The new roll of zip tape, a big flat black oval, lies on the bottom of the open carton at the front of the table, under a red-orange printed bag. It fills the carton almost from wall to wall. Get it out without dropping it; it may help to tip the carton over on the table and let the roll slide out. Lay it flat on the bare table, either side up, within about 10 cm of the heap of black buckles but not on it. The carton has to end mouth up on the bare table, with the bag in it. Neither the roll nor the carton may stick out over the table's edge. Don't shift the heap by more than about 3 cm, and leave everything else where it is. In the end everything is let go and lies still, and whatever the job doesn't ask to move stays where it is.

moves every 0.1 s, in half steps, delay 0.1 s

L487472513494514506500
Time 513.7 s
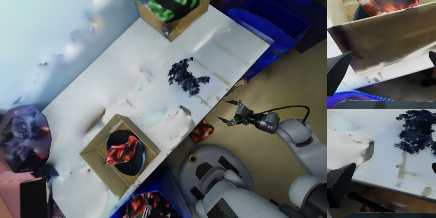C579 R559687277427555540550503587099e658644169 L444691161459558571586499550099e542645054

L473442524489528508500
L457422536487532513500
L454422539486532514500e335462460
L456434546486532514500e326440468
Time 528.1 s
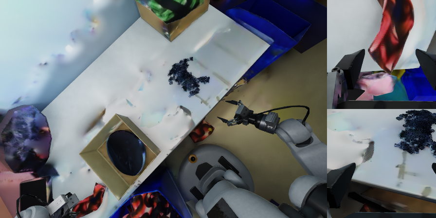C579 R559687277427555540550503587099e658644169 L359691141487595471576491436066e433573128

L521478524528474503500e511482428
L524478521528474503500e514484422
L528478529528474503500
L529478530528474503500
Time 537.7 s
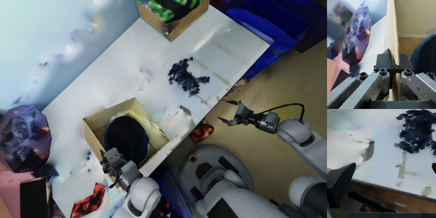C579 R559687277427555540549503587099e667633176 L413651226418542540558563552005e427596120

Re513482516 L488468571497514514496e505454545
Re514478517 L481466569497514514496e509446544
L479466573497516514496
L478468569497514514496
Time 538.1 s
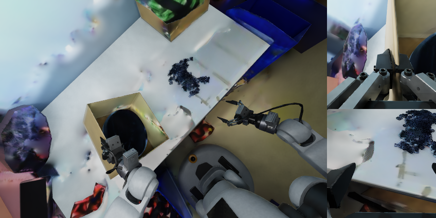C579 R559687277427555540550503587099e669631178 L413648242422540548560569540005e428588130

R477502503501498504471 L479472570497516514496
R455506502503496506471 L479472573498518513496e515454536
R446508502504494507478e504520547 L477472570500516514496e517446537
R446508502504494507494e502520548 L475468572501518516496
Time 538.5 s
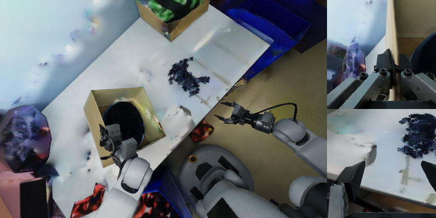C579 R554687277425553539548503588074e668634181 L412647256427537558561574529004e430583136

R448510501501494507500 L474470573501520513497
R449508502501494507500 L472472569500518511497
R448508504504494507500 L472472572501520513497e518464533
R446510505504494507500 L471470576504522513497e519466534
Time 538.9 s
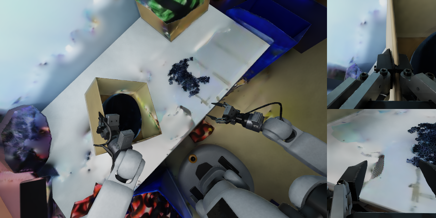C579 R544688277421549537544504590071e668639189 L411646268434535567561577519004e432578141

R449510502504496507500 L470468569504520513497
R448510504504496507500 L465468568504520513497
R443510502503494509500 L464470572504522513497
R450508504503494506500 L465470565504520510497
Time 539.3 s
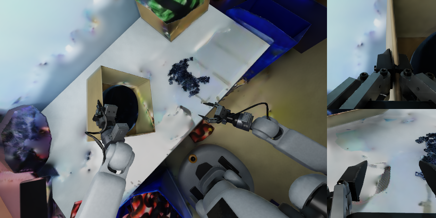C579 R534690278417543536541503591071e664646195 L409646282446533577559581507004e435574147

R450510504503494506500 L460474562504520507497
R445510504504494507500 L455478566504522507497e497526523
R450510504504496507500 L455476563507518507497e497532523
R450512504503496506500 L448472562507518504497
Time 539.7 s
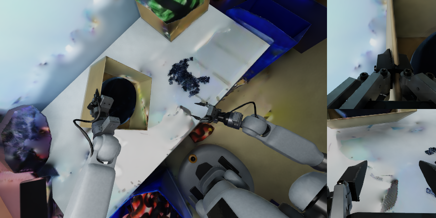C579 R522691278413538532536502593071e660653202 L406645295460532586556582496004e435576152

R446512505503496509500 L453470569506522503497
R452510505503496509500 L453468560506518503497
R452512505503496506500 L446474550507514504497
R449510505503494506500 L449480548507512504497
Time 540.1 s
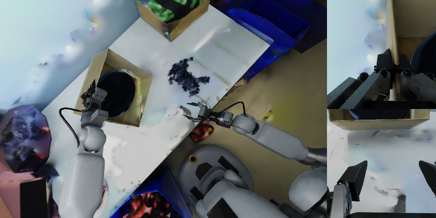C579 R510693278410532530532502595071e653661208 L401646308477531592555582486004e437584160

R453510504501496507500 L457484545507510501497e508554540
R476510504 L466478528507504501497e503538520
R480508503501498501500 L470482515507500501497
R480506505503498503500 L479486510506500503497
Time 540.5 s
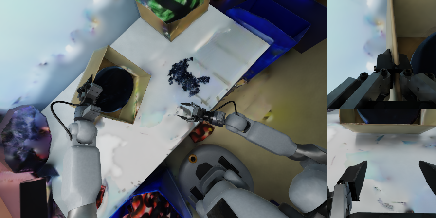C579 R503694279408528528529502596071e647665211 L397648314484531594553583482004e438592166

R479506504 L484490510
R483510503500500503500 L487494510504500501497
R487506504 L489496508
R491506503501500501500 L490498507503500500497
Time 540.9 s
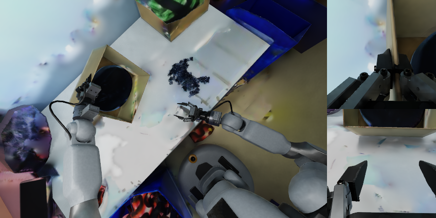C579 R498694279407526526528501596071e644668213 L395648315485529594553583483004e438594168

R491504503 L491500506
R491506503500498500500 L494500506501502501497
R493506504 L496502507e500522503
R496506504500500500500 L497504506e499522501
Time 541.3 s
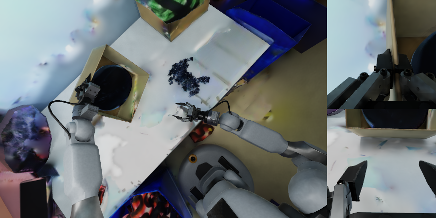C579 R496694279406525525526501596071e642669214 L394649316486528595552583483004e439596169

R500506503 L496504501
R503504503 L494504500
R504504504 L496502499
R504504504 L497502500
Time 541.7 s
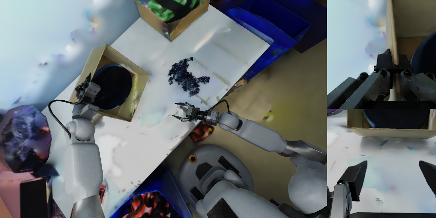C579 R495695279406524525526501597071e641670215 L393649317486528595552584483004e439599169

R503504503
hold
hold
hold
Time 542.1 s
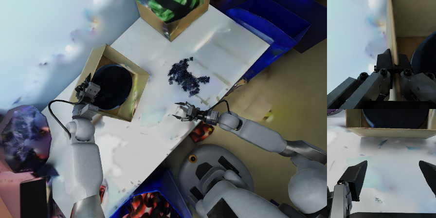C579 R495695279406524525526501596071e641669215 L393649317486528595552584483004e439599169

R479500518500500503500 L514510494501500504497
R457500536501500504500 L528518489504500507496
R440496539503500506500 L544518485503502509496
R433500532 L551522481501502510496
R438500522500500503500 L550524482500502508495
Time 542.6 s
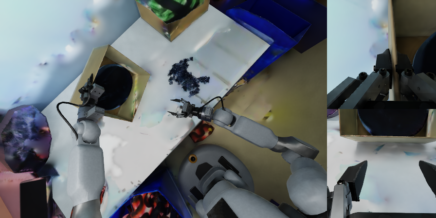C579 R488695285406522526527500596071e635673219 L396649316483523596547587487005e437597166

R436500523500500503500 L554526481501502510495e486504472
R432502525501500504500 L560530478501502513495e486508472
R428500526 L565532475503502511495
R429500525 L568536475501502513495
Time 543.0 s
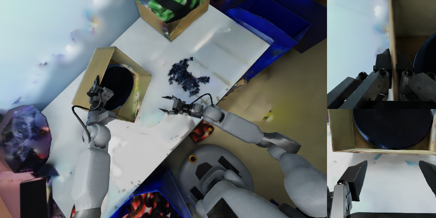C579 R474695290405519526526500596071e621679224 L405648312481517597536593491006e435595161

R428498526500500503500 L571540472500502514495
R428500526 L571544472500502514495
R428502526501500504500 L572548471501502516495
R428500526 L575550471501502516495e493528490
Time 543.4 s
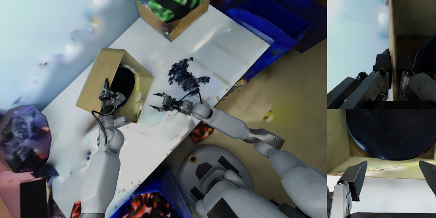C579 R460695295405517526527501596071e607681229 L416649309479509597524597497006e434595159

R438504522500500503500 L567552474498502513494e493530490
R438500522501500504500 L565554472498502513494
R432502525 L568558470501502516495
R452500516 L550552476498502510495
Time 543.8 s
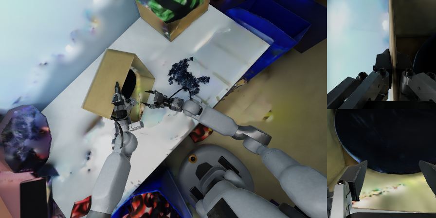C579 R449695300405515527527501596071e596682232 L426652305478502598512599501006e433598158

R457500514501498504500 L543554478497500508495
R453502518 L541554476498498513495
R459502512e466486528 L547548474500500514496
R474500508e484486527 L541538474498500513496e500528500
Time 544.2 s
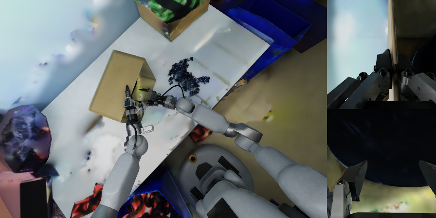C579 R438695303404512526526501596071e585680235 L438656302479495598500600505005e434602160

R489504503 L543536472498498513495e499528499
R496500501 L546538472498498510495
L548540472498500510495
R499496501 L553540471497500511495
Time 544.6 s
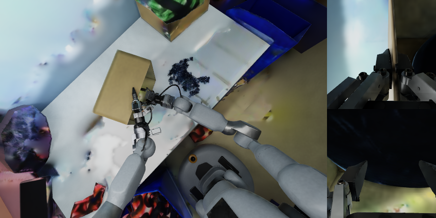C579 R436696304404513526526500597071e584679239 L446656299480488597489599510005e435606161

R497496500e507492516 L550542471498498513495
R497496500e507492518 L548542472498498513496
L529540478496500504496
L523540480494500503496
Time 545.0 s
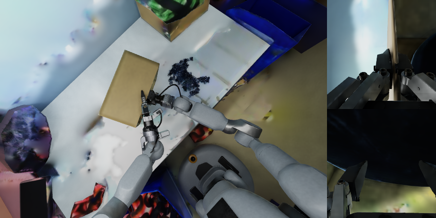C579 R436695304404513526526500597071e584678240 L455657296481483597479597513005e436609164

L524540479496498507496
L527540479496498507496
R497494500 L519538485493500507496e528468546
R499494501e507492516 L511534483494500503496
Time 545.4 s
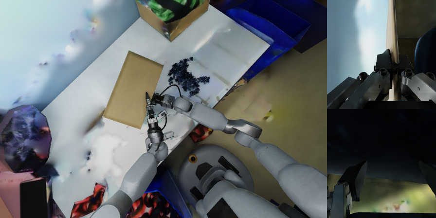C579 R436696304404513526526500597071e585678240 L461659293481479596474595516005e441603173

R499496501e508492517 L513534485494500503496
L510532485494500503496
L509530486493498501496
L509528486493498501496
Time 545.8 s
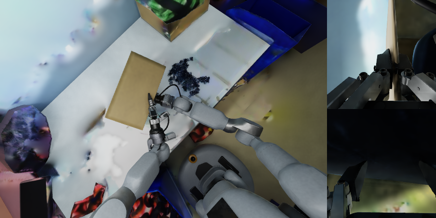C579 R436695304404513526526500597071e585677242 L463659292482478596471594517005e445600179

L509528486494500503496
L510526487
L506526489
Re506494511 L503524492494498497496
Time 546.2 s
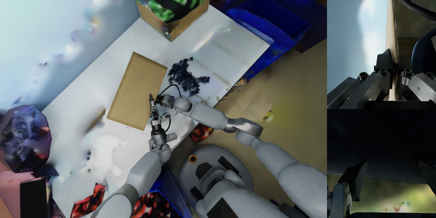C579 R435695304404513526526500597071e585677242 L465660291483477596469594517004e448598182

Re506494511 L501524493494498497496
L501524493493500499496
L501524493493500499496
L501524493494500497496
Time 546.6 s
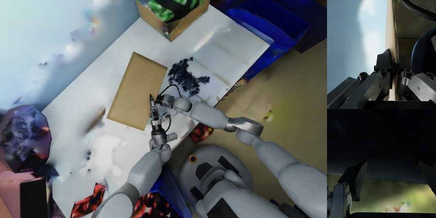C579 R435695304404513526526500597071e586676243 L465660291482477596469594517004e449597183

L503524492494500497496
L503524492494500497496
L503524492494500497496
L501524493494500497496
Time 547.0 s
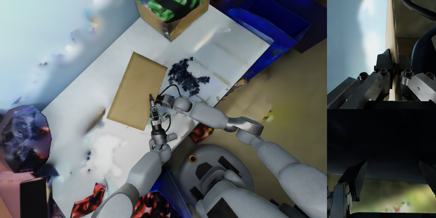C579 R435696304404513526526500597071e586676243 L465660291483477596469594516004e449597183

R520498492 L501524493494500497496
R541496485 L503524492494500497496
R557502478 L503524492494500497496
R561502477 L501524493494500497496
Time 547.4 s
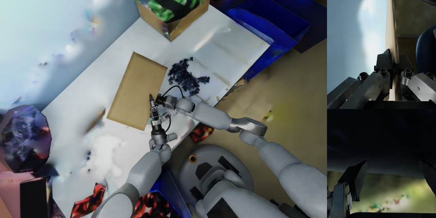C579 R441697302404514526526500597071e591677242 L465660291483477596469594516004e449597183

R558514477 L501524493494500497496
R555524479 L501524493494500497496
R553536482 L501524493494500497496
R551540484 L501524493494500497496
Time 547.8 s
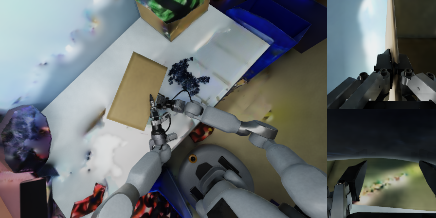C579 R452703298404514526526500597071e602678238 L465660291483477596469593517004e449597183

R547540485e533508468 L501524493494500497496
R547544485e530508468 L501524493494500497496
R554548484 L501524493494500497496
R560546481 L501524493494498497496
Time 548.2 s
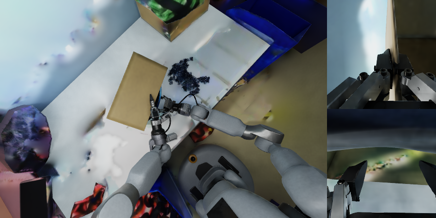C579 R462711294404512526526501597071e610679233 L465660291483477596469593517004e449597183

R564536482499502496500 L501524493494498497496
R564526479 L500524494494500497496
R562510478499500496500 L499524493494500497496
R564506479 L499524493494500497496
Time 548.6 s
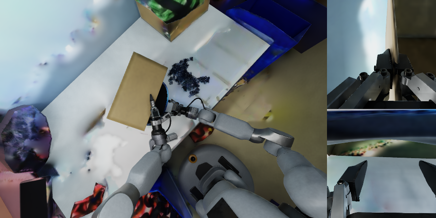C579 R474719289405515526526501596071e619677229 L465660291483477596469593517004e449597183

R561496479500500497500 L499524493494498497496
R561498479499500496500 L499524493494498497496
R558500479499500493500 L499522493494498497496
R555504482499500490500e548478478 L497522494493498496496
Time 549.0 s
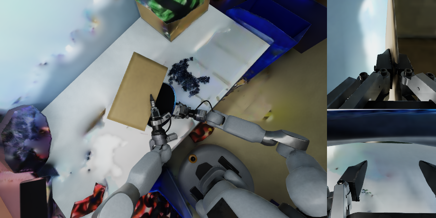C579 R485721285405519525526501597071e629674227 L465660291483477596469593517004e449597183

R548516484497500489500e537482481 L497522494493498496496
R544528485496500487500 L497522494494498497496
R540536486495500480500 L497522494494500497496
R537538489492502474500 L497522494494500497496
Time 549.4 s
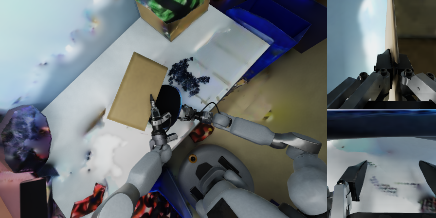C579 R496726281408530525526501597071e638669224 L465660291483477596469594517004e449597183

R537522489493500473500 L497522494494498497496
R538512485493500473500 L497522494494498497496
R545506484495500477500 L497520494494498497496
R551506478495500483500 L496520496494498497496
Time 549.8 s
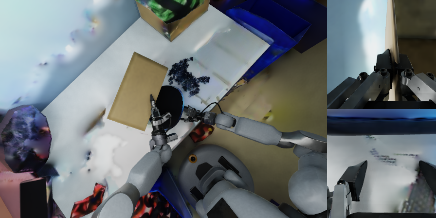C579 R503731279415548523527501596071e643665226 L466660291483477596469594517005e449597183

R561504477496500487500 L496520496494498497496
R567502474497500489500 L496520496494498497496
R567488474497498491500 L496520496494498497496
R562470475 L496520496494498497496
